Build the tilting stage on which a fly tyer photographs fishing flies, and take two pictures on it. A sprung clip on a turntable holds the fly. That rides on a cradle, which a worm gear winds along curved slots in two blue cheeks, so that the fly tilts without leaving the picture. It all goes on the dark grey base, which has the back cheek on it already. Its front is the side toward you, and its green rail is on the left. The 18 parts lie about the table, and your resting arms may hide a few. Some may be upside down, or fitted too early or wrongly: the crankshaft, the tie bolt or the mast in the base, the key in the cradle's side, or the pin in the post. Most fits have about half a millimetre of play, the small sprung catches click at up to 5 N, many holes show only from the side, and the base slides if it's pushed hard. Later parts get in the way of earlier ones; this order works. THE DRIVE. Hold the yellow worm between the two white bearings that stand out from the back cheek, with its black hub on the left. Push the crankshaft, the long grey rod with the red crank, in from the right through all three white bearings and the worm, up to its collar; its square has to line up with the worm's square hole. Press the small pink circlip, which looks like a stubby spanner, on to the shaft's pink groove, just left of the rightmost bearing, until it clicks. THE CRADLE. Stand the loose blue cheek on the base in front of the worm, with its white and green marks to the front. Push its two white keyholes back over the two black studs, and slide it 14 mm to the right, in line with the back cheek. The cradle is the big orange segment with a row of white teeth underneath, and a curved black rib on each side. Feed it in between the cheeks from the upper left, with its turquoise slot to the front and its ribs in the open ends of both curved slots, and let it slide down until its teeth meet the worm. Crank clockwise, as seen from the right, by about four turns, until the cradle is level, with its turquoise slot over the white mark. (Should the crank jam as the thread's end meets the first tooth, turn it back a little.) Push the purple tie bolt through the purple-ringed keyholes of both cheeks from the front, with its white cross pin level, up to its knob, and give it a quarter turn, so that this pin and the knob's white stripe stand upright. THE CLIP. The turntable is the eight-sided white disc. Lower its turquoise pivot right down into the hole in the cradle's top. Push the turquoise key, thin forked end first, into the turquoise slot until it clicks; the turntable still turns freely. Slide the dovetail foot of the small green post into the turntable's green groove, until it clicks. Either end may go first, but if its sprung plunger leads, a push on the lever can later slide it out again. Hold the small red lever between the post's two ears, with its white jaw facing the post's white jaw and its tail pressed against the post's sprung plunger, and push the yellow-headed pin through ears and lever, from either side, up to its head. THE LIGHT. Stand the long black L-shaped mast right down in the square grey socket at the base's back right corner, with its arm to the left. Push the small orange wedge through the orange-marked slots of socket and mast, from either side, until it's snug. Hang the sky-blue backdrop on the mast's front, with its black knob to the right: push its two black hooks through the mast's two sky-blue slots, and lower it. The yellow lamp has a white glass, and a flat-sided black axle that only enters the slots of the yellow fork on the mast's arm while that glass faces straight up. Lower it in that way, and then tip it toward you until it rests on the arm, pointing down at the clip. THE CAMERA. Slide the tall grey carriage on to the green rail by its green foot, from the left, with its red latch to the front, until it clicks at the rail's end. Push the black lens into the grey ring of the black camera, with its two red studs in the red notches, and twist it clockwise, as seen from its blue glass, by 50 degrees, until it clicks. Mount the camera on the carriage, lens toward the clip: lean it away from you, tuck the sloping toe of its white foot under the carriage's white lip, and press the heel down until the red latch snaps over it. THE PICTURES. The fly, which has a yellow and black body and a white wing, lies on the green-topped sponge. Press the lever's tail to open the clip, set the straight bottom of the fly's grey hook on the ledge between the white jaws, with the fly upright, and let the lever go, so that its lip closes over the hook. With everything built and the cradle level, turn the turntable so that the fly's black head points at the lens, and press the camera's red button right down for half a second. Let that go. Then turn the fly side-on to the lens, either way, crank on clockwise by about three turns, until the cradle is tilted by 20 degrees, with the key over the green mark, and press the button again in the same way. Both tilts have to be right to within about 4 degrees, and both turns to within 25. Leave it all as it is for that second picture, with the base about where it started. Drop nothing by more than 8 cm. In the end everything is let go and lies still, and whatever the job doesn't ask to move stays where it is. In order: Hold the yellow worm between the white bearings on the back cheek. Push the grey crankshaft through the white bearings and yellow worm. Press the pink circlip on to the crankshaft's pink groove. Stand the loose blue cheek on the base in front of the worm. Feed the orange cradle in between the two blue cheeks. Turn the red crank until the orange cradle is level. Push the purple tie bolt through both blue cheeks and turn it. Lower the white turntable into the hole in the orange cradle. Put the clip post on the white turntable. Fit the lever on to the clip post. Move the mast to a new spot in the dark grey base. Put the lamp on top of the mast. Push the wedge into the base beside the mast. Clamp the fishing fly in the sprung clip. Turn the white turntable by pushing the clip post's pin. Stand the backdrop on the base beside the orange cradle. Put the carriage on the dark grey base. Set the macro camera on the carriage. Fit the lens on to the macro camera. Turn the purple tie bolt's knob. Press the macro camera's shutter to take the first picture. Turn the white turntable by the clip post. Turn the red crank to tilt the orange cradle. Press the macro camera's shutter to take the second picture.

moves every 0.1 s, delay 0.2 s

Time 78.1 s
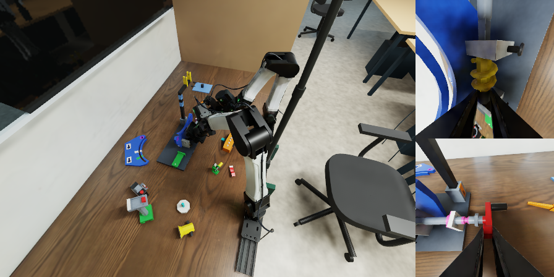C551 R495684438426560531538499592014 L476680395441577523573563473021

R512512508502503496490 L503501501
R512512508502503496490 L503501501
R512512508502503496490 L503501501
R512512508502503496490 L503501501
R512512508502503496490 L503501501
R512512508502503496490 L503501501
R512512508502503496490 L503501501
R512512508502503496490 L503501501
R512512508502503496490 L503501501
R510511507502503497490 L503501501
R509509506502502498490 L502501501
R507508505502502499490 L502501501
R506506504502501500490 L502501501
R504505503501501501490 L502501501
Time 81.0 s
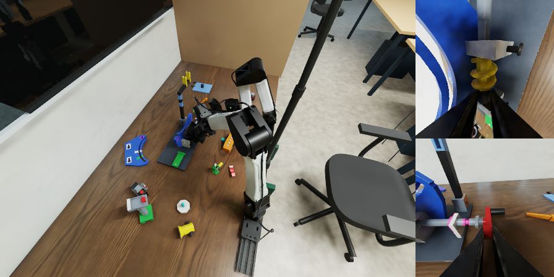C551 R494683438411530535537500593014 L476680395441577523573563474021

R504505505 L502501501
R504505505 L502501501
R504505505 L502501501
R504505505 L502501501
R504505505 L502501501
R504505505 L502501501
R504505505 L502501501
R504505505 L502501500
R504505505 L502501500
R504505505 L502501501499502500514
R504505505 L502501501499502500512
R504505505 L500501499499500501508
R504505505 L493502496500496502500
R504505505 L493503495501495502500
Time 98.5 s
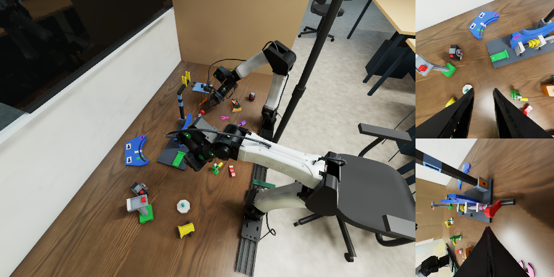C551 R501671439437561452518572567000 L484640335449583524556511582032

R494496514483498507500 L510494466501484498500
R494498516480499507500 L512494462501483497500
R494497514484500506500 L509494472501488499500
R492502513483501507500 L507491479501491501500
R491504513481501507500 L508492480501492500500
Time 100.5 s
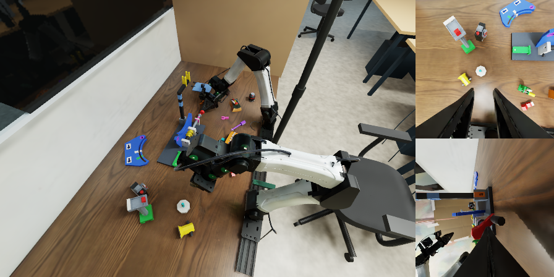C551 R492681444433533433520594527000 L489638315449585509530508595032

R501501496495499501500
R502501496495499501500
R502501496496498502500
R501501496496498502500
R501501498497499502500
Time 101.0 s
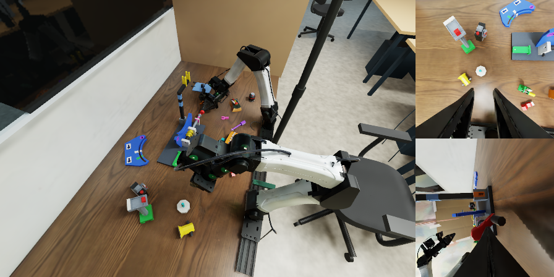C551 R492681443433532433520595525000 L489638315449585509530508595032

hold
hold
hold
hold
hold
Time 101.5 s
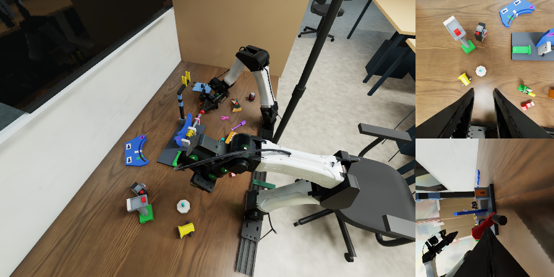C551 R492681443433529431519596522000 L489638315449585509530508595032

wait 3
R499500499
R499500498
R499500496
R499499494
R498498494
R498497495499500499500
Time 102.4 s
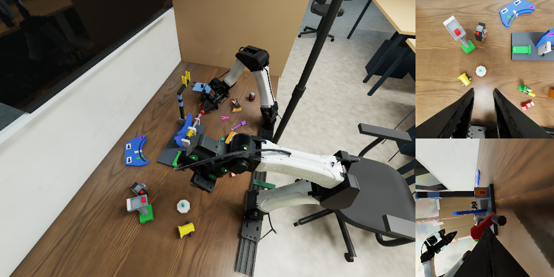C551 R492681442433528432517596523000 L489638315449585509530508595032

R497496495
R498495495500500500500
R498494494
R497494494
R496493494
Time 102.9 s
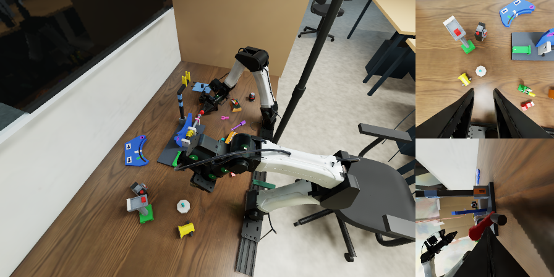C551 R492682440433528431518596522000 L489638315449585509530508595032

R496492494501499501500
R496492494
R496492495
R496492495
R496492495
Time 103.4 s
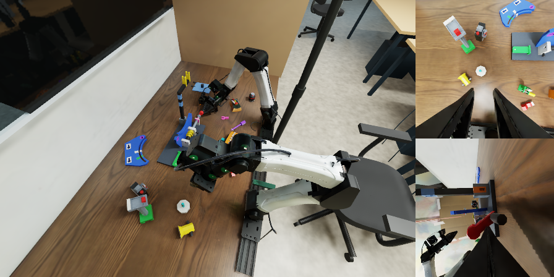C551 R492682438433527431517596522000 L489638315449585509530508595032

R496492495
R496492495
R496492497
R496491498
R496491500
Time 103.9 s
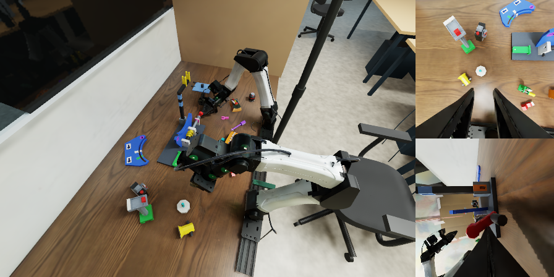C551 R491682436434527430517596521000 L489638315449585509530508595032

R496491500
R496491500503501501500
R496491500503501501500
R496492500
R497493500
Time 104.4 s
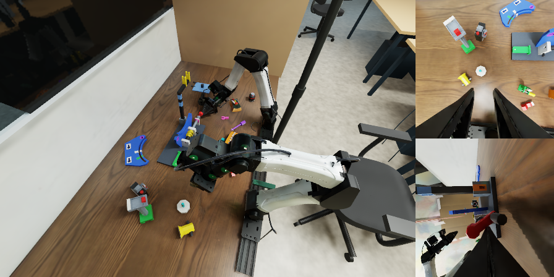C551 R491682436433528431518596521000 L489638315449585509530508595032

R498496501
R499499501
hold
hold
hold
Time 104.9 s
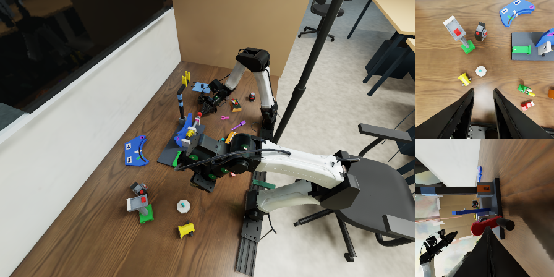C551 R490680436433528431517596522000 L489638315449585509530508595032

hold
R499501497
R498501494
R498502492500500498500
R499503491499500497500
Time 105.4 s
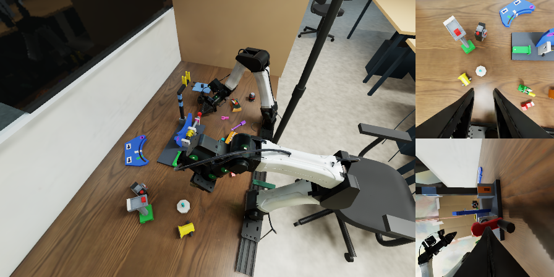C551 R490680436432528432515596524000 L489638315449585509530508595032

R500502493
R500502494
R500501493
R500501491
R501501492
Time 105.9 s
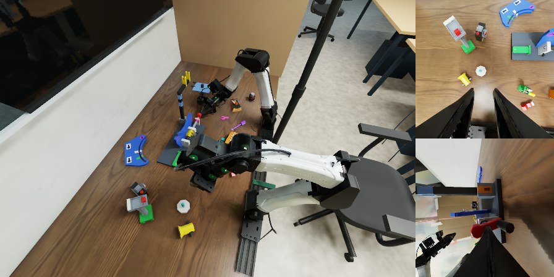C551 R489680435432529433516596524000 L489638315449585509530508595032

R501501493
R503500497
R504500500
R505499504499498500500
R506496508
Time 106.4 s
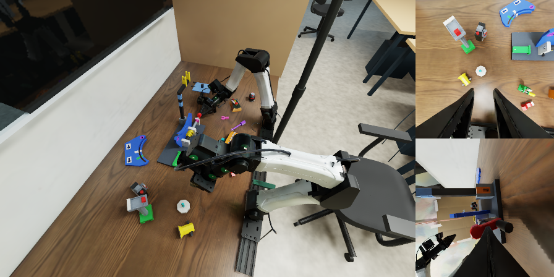C551 R489681434432530433520595523000 L489638315449585509530508595032

R503494510501499505500
R502491513502499507500
R503490514501500506500
R503490514501500505500
R503489514501499505500
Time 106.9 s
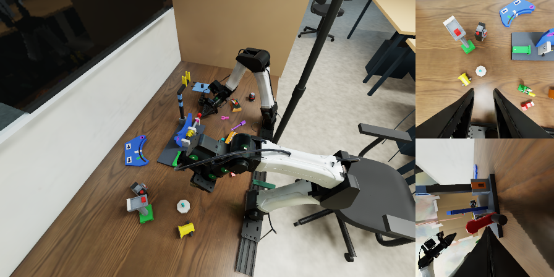C551 R492682435434531432522595522000 L489638315449585509530508595032

R503489514502499506500
R502489513503499508500
R500490511503500507500
R499491509502500506500
R499492508501500505500
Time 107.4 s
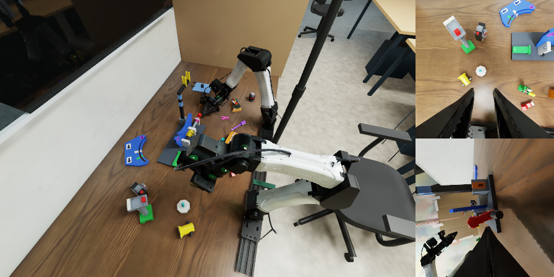C551 R494681437434531431522595522000 L489638315449585509530508595032

R499493508500500505500
R499493508500500504500
R499494506500500503500
R499497502
R500498501
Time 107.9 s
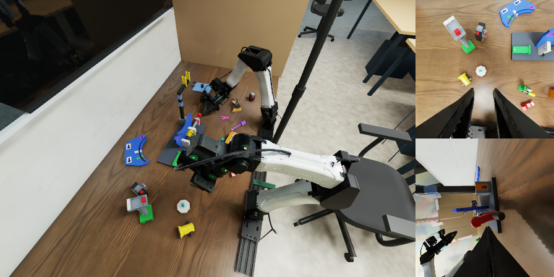C551 R494679439433530432519595523000 L489638315449585509530508595032

hold
hold
hold
hold
hold
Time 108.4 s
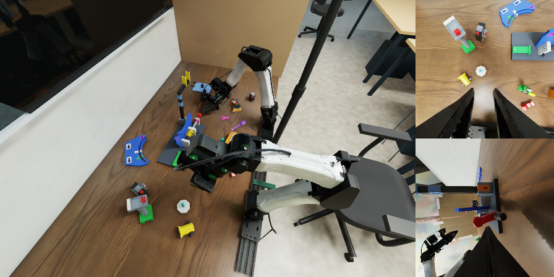C551 R494679439433529432517596523000 L489638315449585509530508595032

R505501499504500499500 L501504511500502501500
R510502499508500499500 L502507522500504501500
R514503501514500500514 L502512532501506501500
R517506501518501499506 L503519535501506500500
R519510500519501498500 L503521533501505499500
R520513499519500497500 L504521533500505499500
R521514500519500496508 L503523535500505498500
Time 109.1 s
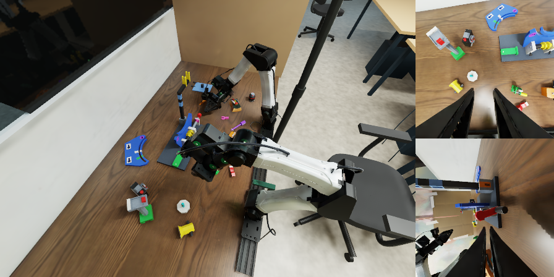C551 R498677439433537435517592535003 L490639329447583518542507590032

R521515500519500495508 L503524535499506498500
R521514500519500495512 L503524535499506498500
R522514501519499495508 L503524536499507499500
R523514501519499494500 L503524535500507499500
R524514501519499494508 L504525535499508498500
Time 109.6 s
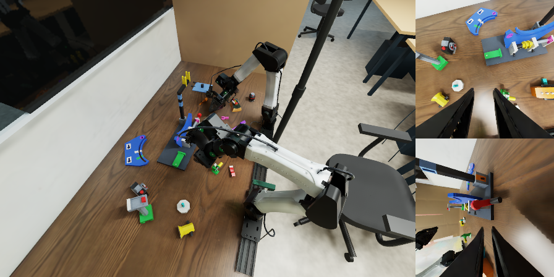C551 R505677438434551444518582554017 L491644345448581528554506584032

R524513500519499494508 L505525536499508498500
R524513501518499493500 L506525536499509498500
R525513501518499493507 L506526536499509498500
R526513501518498492507 L506526536499509498500
R526513501517498492500 L507527536499510498500
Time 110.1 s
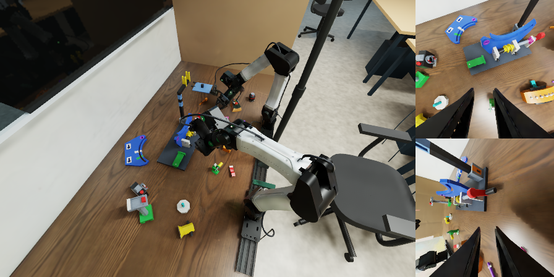C551 R512677438437564456519568571028 L492649362452579538566504575032

R526513501518498492508 L508526537499511498500
R527512501518497492508 L508525538499512498500
R527512500517497492500 L508524538499512498500
R527512501517497491500 L508520541500513499500
R528513501517497491500 L507516544501513500500
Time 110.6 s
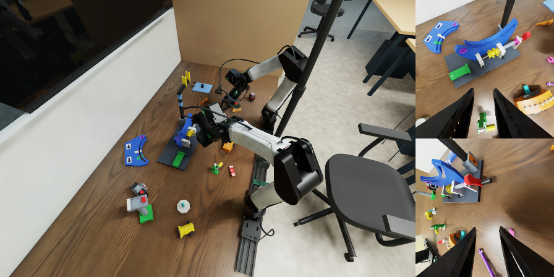C551 R520676438441575469518550585038 L494657378457579544575504566032

R527513501517497491500 L506513545502513500500
R528513501518496490500 L506514544502513499500
R529514501518496489500 L507514543502512499500
R524514501516496489500 L507512535501510499500
R522518501517495488500 L507511530501508499500
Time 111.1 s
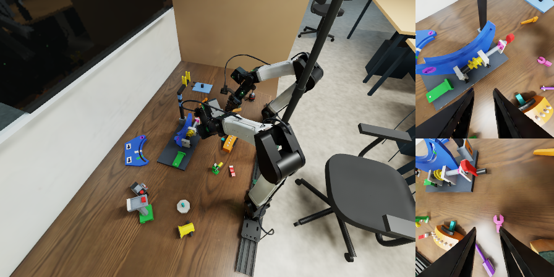C551 R529676439446583484517529594038 L495663394464578551584503554032

R523522501519495487500 L505509528501507500500
R520521501514496489500 L504507521501506500500
R515524502513497489500 L504506513500504499500
R510527502511498489500 L503505507
R508528501511498490500 L502504507
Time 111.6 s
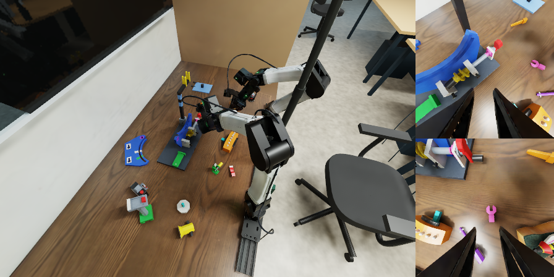C551 R534678439453588498512509599038 L496665402468578554587502549032

R508523502507500491500 L503505506
R508522502504501492500 L503505506
R506521502502502493500 L503504504
R505522500502501493500 L502502503
R505522498501501493500 L500500502
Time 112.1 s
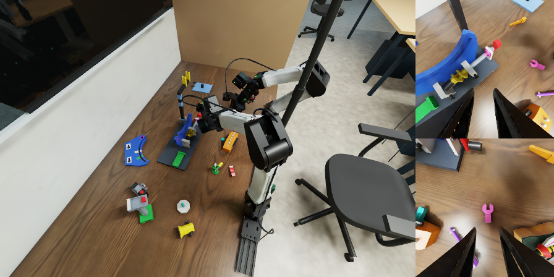C551 R534683440456590505509499600038 L496666403469578554588502548032

R505522498501502493500
R506521498500502494500
R508518498500503494500
R508516498500503494500
R508514498500502494500
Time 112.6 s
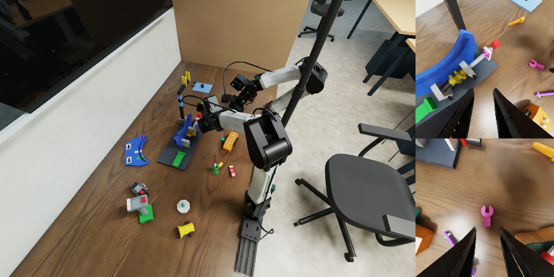C551 R533686441457590506508498600038 L496666404469578555588501547032

R508514498500502494500
R508514498499502495500
R508513498500502495500
R506510499500502496500
R503506500500502497500
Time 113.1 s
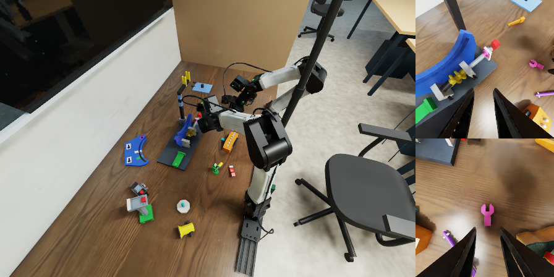C551 R534688440459591506509498600038 L496666404469578555588501547032

R502503501
hold
hold
hold
hold
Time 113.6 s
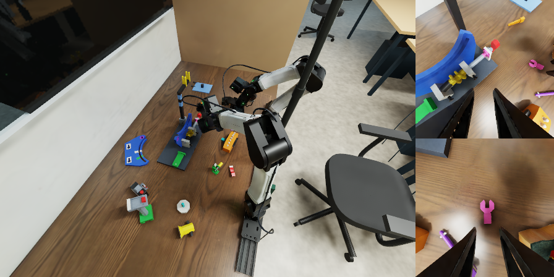C551 R535689440462592506510497599038 L496666404469578555588501547032

R497505500500499500505
R494511501500499500505
R495514500
R497513499
R498510499
R497509499
R499506499
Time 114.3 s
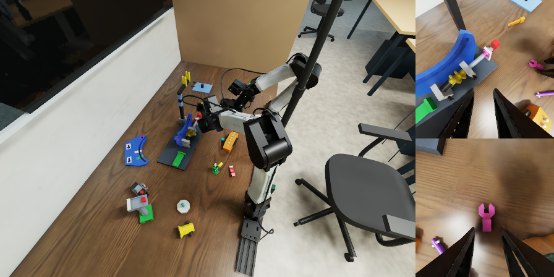C551 R532694441461592506510497599043 L496666404469578555588501547032

R501504499
R503504498
R502504498
R502504498
R503504498499500499478
R502504498499500499478
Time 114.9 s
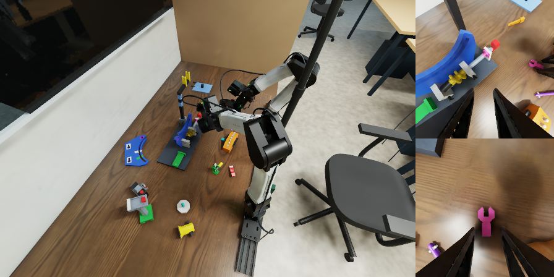C551 R531694441460591507510497599043 L496666404469578555588501547032

R503504499500500498489
R504504501
R504504501
R504504501
R504504501501500498484
R504504501501500498484
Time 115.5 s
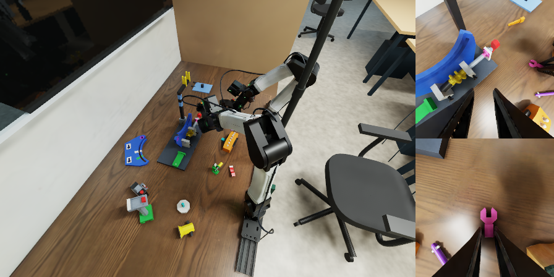C551 R531694440459591505509499600022 L496666404469578555588501547032

R505504502501501498493
R505504502501501498494
R504504502501501498494
R504497502
R504489502
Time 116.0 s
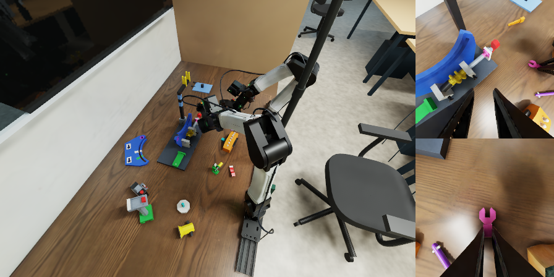C551 R531694440459591505509499600013 L496666404469578555588501547032

R503479502
R499470503
R491466505502500504490
R484464507503500507490
R484471506503499508490
R486478505502499507490
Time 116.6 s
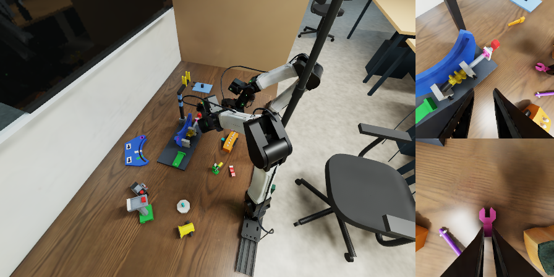C551 R535690439467594505510499599013 L496666404469578555588501547032

R488482503501499506490
R488482503501499506490
R488483503501499506490
R488483503501499506490
R490486502501499506490
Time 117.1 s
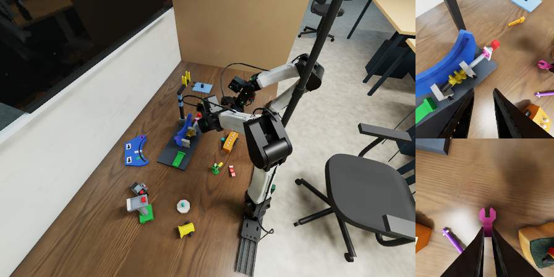C551 R535688440466594506510498599013 L496666404469578555588501547032

R494491500500499504490
R497496499
R498498499
R499499499
hold
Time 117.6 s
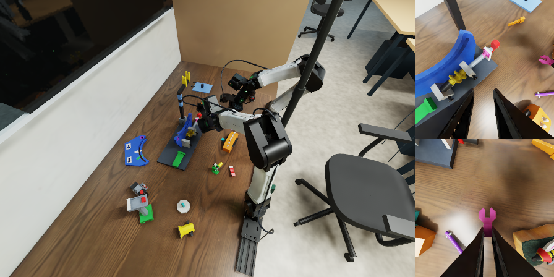C551 R532684441462592507510497599013 L496666404469578555588501547032

hold
hold
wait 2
R497499498497503500490
R493499497494506499490
R488497494488510500490
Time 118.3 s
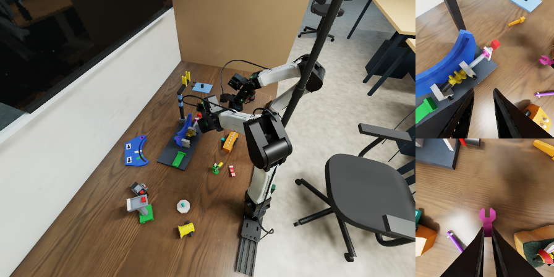C551 R532684440461592506509498600013 L496666404469578555588501547032

R485498491483514499490
R484497489479516499490
R483496488478517499490
R483496488477517499490
R483496488476518498490
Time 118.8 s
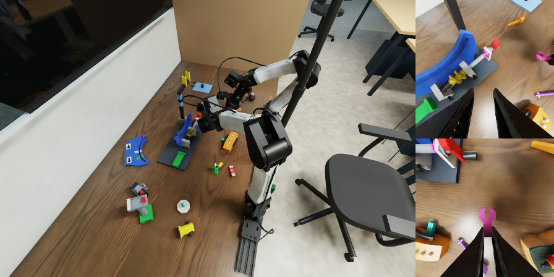C551 R525681439461592496523515596013 L496666404469578555588501547032

R484496487476518497490
R484495487476518496490
R484494488476518495490
R484494488476517495490
R484494487476517494490
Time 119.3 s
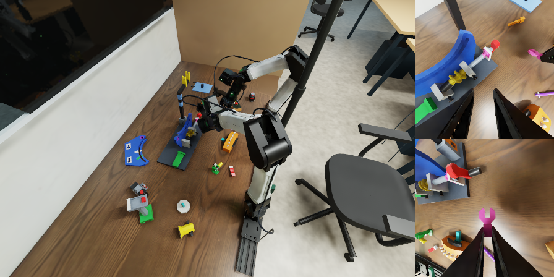C551 R518677435460589479542538582013 L496666404469578555588501547032

R484493486475517493490
R483493486475517492490
R483492485476516492490
R483492485476516491490
R484492484476515490490
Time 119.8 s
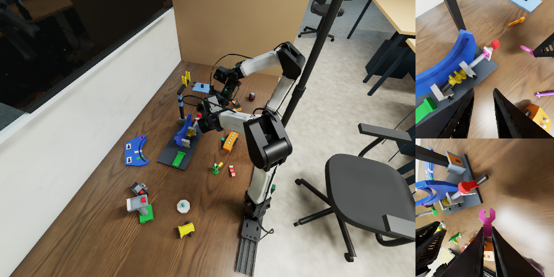C551 R511673432459584463559555560013 L496666404469578555588501547032

R483492484476515490490
R483492484476514489490
R484491484475514488490
R484491484476514487490
R484491484476513487490
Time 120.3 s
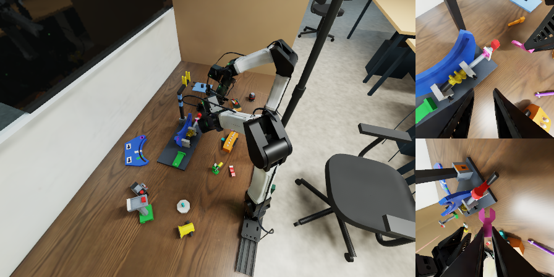C551 R503667429459576449573561532013 L496666404469578555588501547032

R483492484476513486490
R484493485476513486490
R484494485476512485490
R485496486476512484490
R485498486476511484490
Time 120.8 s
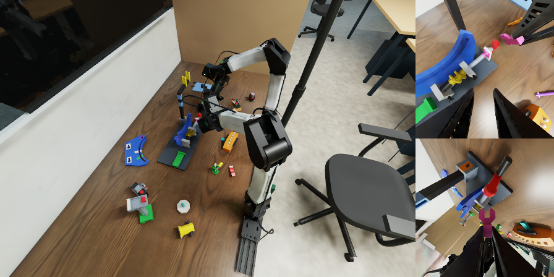C551 R496662426459566437583556504013 L496666404469578555588501547032

R486503487475511483490
R487506488476510482490
R489511490478509483490
R491514492480508485490
R495512493486505489490
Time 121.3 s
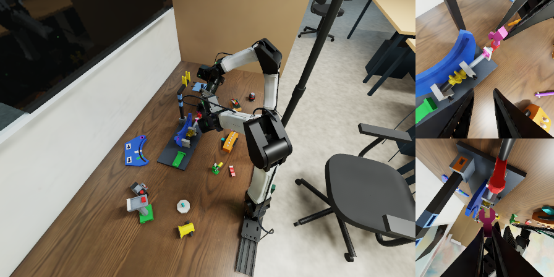C551 R490662424460555426590538479013 L496666404469578555588501547032

R496511495489503492490
R496511496492502494490
R496512497493502495490
R497514498495502496490
R497515498496501496490
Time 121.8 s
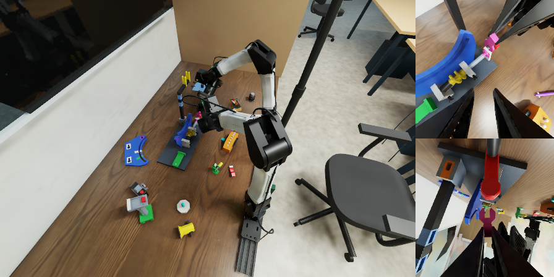C551 R488665423461549422592528471013 L496666404469578555588501547032

R499517497496501496490
R500516497496501495490
R502513496497500496490
R503512496497500495490
R503511495497500496490
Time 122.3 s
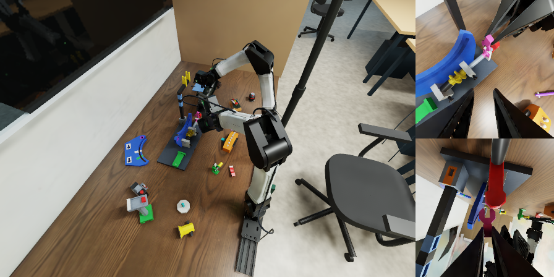C551 R486666424459548422591528470013 L496666404469578555588501547032

R503511496497500496490
R503511496497500496490
R503510496497500496490
R503507496498500497490
R503504496
R502502497
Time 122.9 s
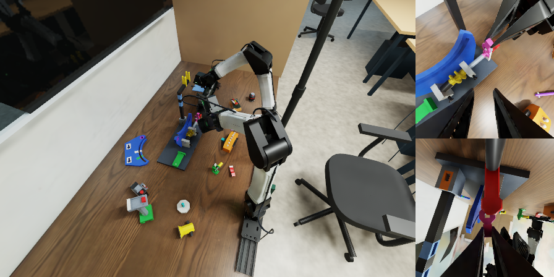C551 R487669423461548421592525469013 L496666404469578555588501547032

hold
hold
hold
R500502499
R499503497501499500490
R499504497
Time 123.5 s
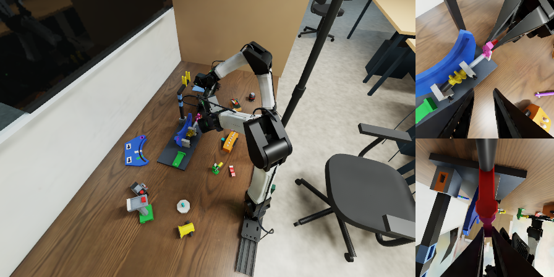C551 R487669423461547421592524469013 L496666404469578555588501547032

R498505497501498500490
R499504499
R499502501
R499499502
R498499502
